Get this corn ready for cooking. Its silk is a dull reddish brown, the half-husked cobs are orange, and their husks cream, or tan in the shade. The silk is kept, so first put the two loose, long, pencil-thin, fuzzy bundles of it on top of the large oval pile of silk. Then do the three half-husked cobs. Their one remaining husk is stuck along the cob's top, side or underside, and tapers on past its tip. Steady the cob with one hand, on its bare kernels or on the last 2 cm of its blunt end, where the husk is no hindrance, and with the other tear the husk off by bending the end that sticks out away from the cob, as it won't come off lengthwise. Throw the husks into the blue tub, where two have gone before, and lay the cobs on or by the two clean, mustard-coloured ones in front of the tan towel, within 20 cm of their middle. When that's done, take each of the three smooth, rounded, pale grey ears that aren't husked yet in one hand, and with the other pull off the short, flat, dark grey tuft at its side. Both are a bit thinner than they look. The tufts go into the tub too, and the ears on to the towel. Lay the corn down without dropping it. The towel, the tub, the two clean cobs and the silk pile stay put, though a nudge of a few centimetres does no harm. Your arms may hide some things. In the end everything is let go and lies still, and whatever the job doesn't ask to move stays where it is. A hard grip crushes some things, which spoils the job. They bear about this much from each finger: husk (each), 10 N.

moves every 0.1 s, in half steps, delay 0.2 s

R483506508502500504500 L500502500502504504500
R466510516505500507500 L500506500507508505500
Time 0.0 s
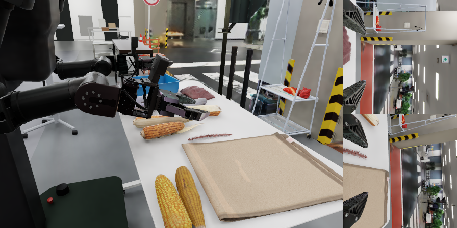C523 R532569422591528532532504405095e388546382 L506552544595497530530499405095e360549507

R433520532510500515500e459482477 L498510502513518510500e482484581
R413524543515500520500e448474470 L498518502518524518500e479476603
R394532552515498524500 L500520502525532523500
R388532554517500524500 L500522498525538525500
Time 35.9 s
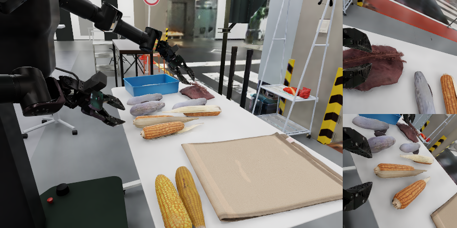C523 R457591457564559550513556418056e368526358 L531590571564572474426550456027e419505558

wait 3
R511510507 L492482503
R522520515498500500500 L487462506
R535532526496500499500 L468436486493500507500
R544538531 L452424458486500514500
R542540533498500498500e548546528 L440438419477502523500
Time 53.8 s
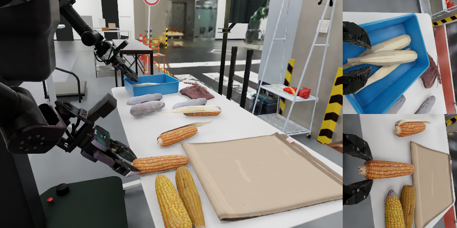C523 R479603390569569522522508403043e413495322 L452591586571570500500500400041e353478573

R500500500500500500488
R501496494
R502494488
R506494483
R506496485
R504498487
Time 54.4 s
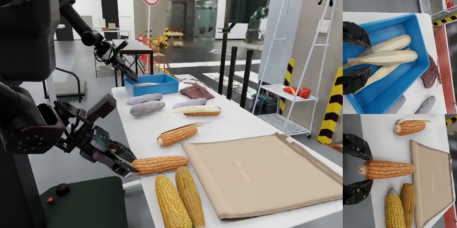C523 R479602389569569521522508403043e414494322 L452591586571570500500500400041e353478573

R505498489
R506498487
R506498487
R505502493
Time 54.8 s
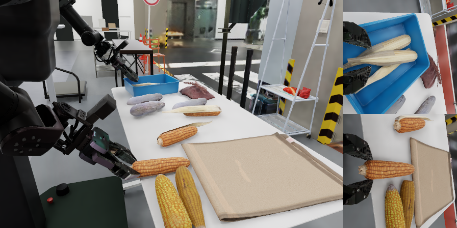C523 R479602386569569521522508403043e416492321 L452591586571570500500500400041e353478573

R504506498
R504504500500500498514
R502502500500500498512
R500502500500500500509
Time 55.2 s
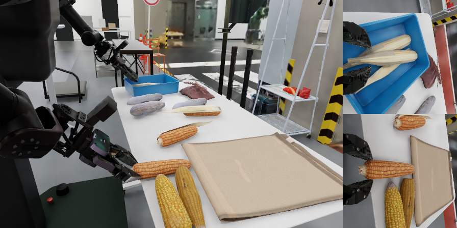C523 R480603385569569521522508403044e416492321 L452591586571570500500500400041e353478573

R500502498
hold
hold
hold
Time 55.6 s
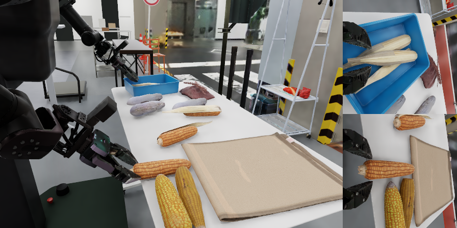C523 R480603385569569521522508403053e416492321 L452591586571570500500500400041e353478573

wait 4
R492482499 L500484498
R485464496 L500466498
R481446527496490499500 L512436484503506496500
R479438555490482499500 L524416469507514491500
R490460584490476497500 L542438432514528484500
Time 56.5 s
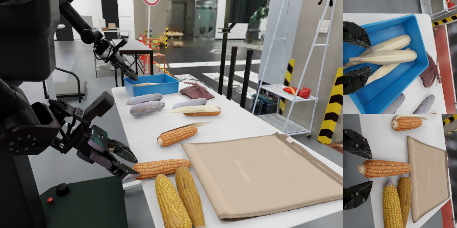C523 R479598384570568521522507403053e421488321 L451588585570571500499501400041e350476572

R497490577492476499500 L532474450510520487500
R523494574487482494500 L532494430508524487500
R529488569491486493500 L519500455509518493500
R531486587493484493500 L530500430511526489500
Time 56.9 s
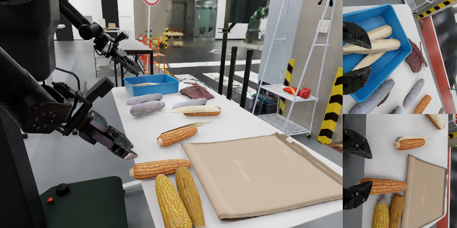C523 R477593397566570525538497407053e426487322 L457577575576565494484510402041e348474571

R529492603487474492500 L541500412520536483500
R531488601491476491500 L550502387520542481500
R526486583495482493500 L550500387520542479500
R517490552496490497500 L551500389520542479500
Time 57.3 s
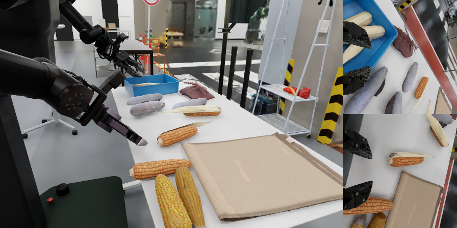C523 R481593413565570528551487415053e417501324 L464577560580558485465524410041e353477573

R510492535500494498500 L549502391520542481500
R506494517 L551500391520544479495
R501498508 L555496392520544479495
L555494394522542479494
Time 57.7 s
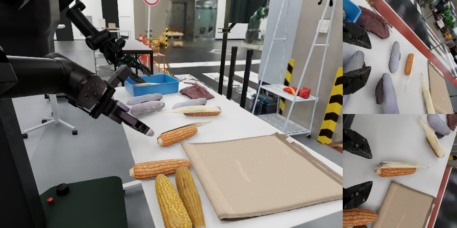C523 R484592422565570531557483419053e417511329 L474577537580550467444544430041e363484575

L556494396521542477494
L555494394521542477495e562552492
L557494394522542479500e563554486
L552494401518538482500
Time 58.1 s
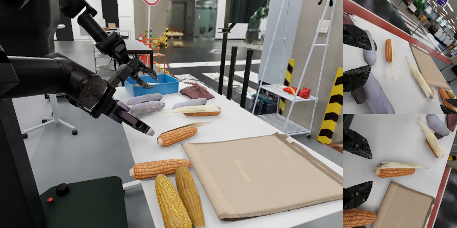C523 R484592422565570531557483419053e417511329 L484577515574545450434562458035e376492575

L547496408516536482500
L540494431512528484500
L534494447511522489500
L520496469507512493500
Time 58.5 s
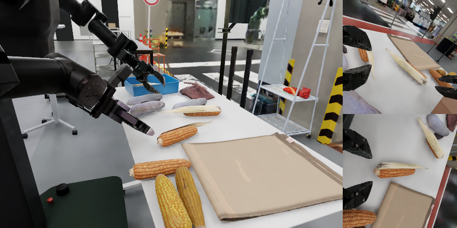C523 R484592423565570531557483419053e417511329 L493577496564544437435575486033e388501572

L514494480503506496500
L507496493
L505496495
L504498500
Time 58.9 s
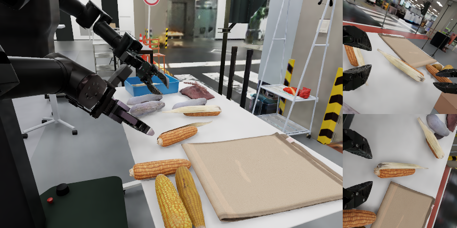C523 R484592423565570531557483419053e417511329 L496576490561544434437578494033e394503571

hold
hold
L502498498
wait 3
R517518510
R532534516498502500500
R532530512
R528522513
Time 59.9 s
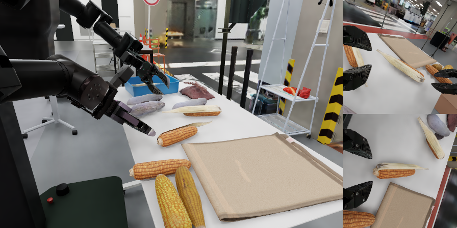C523 R486594424565570531557483420053e417514330 L497576490561544434438578495033e394503570

R526522511
R521522509500502500500
R517518508
R513516506
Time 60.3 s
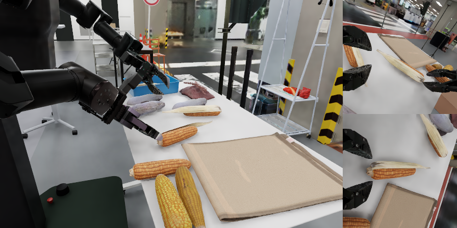C523 R491599426565570530556483419053e418520335 L497576490561544434438578495033e394503570

R513512504
R510510503
R510510503
R510512503
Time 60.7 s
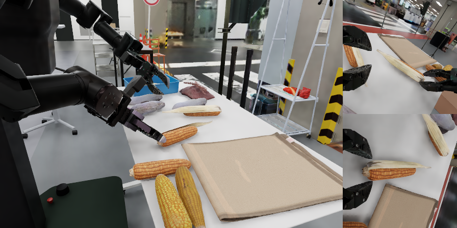C523 R494602428565570530556483419053e418524338 L497576490561544434438578495033e394503570

R508510503
R504506500500502500495
R502504500500502500495
R500502498498500500494
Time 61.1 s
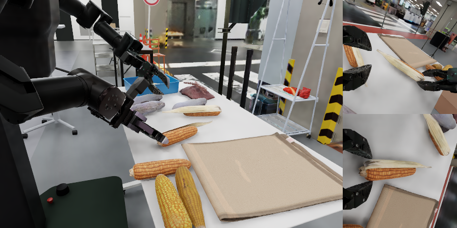C523 R496603429565570530556483419053e419525339 L497576490561544434438578495033e394503570

R500502498498500500494
R502500498500500500494
R500500500500500500494
R500500498500500500494
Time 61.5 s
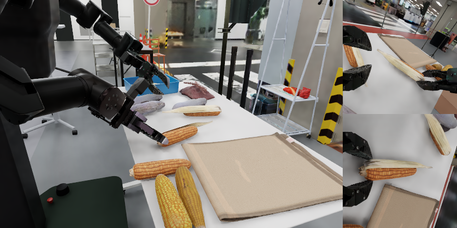C523 R496604429565570529555482419046e419525340 L497576490561544434438578495033e394503570

hold
hold
hold
R500502500500500500507
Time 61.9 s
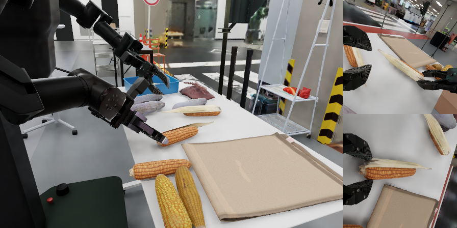C523 R496604429565570529555482419043e419525339 L497576490561544434438578495033e394503570

hold
hold
hold
R500500500500500500490
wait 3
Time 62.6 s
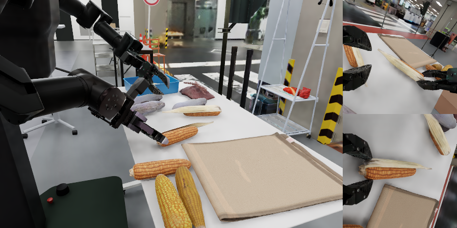C523 R496604429565570529555482419043e419525339 L497576490561544434438578495033e394503570

hold
R500480500
R500458500
R514436502504482503490
R529426504507464507490
R546442496505454507490
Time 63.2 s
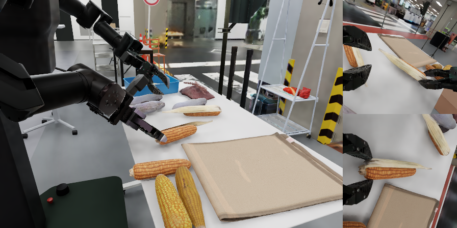C523 R494600429562572531558485420043e421522337 L497576490561544434438578495033e394503570

R548460500507450509490
R549476492505450511490
R551478492505450511490
R548480496508450513490
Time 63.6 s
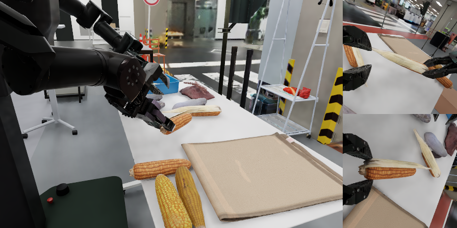C523 R499592430539574554583496444043e432509331 L497576490561544434438578495033e394503570

R546482498508452513490
R544484501507454511490
R543482505509456511490
R535486506507468509490
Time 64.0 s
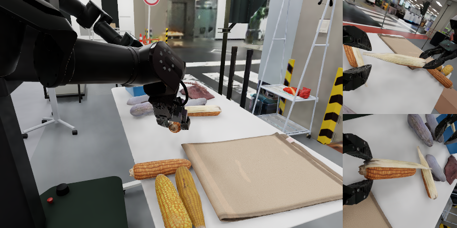C523 R505589429507574567597509479043e441507334 L497576490561544434438578495033e394503570

R531488506505478505490
R519490506504484503490
R515492506504492501490
R508496503502494502490
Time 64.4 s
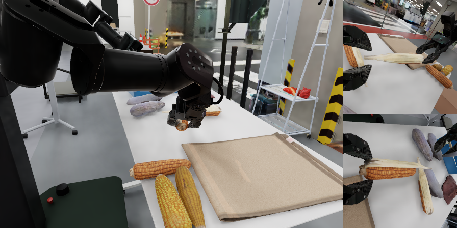C523 R510588429487571569599516502043e449512342 L497576490561544434438578495033e394503570

R506494503502492502490
R507494505
R505494505
R501496506
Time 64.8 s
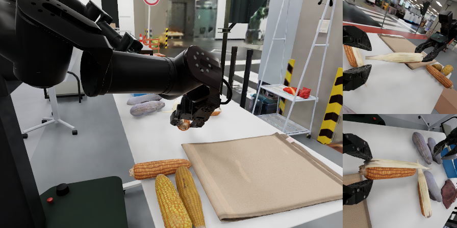C523 R511587429482570569598518507043e452513345 L497576490561544434438578495033e394503570

R500496504
R500496504
R500496504
R500496504
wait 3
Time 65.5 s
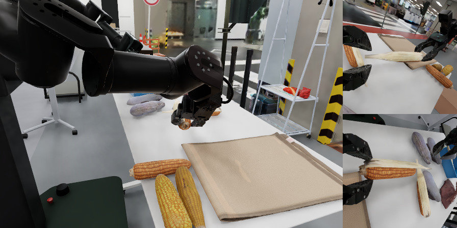C523 R512587429482570569598517508043e452513345 L497576490561544434438578495033e395503570

hold
L519508488498504500500
L535518473496506502500
L540522467
L535520471
L524514479
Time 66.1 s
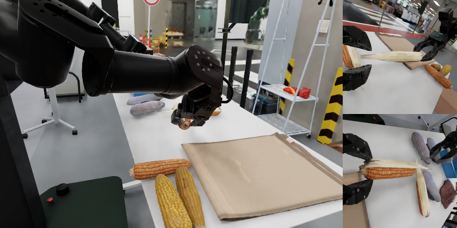C523 R512587429482570569598517508043e452513345 L501579486559544432437577495033e399505568

L518512484
L516512486
L512512486
L511510489
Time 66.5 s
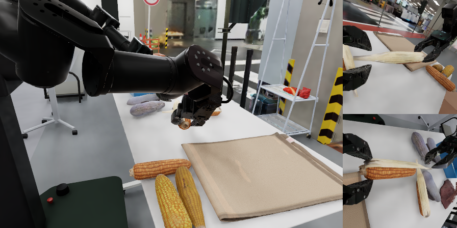C523 R512587429482570569598517508043e452513345 L506581481558544432437577496033e405509564

L509510491
L509508491
L507508493
L507508491
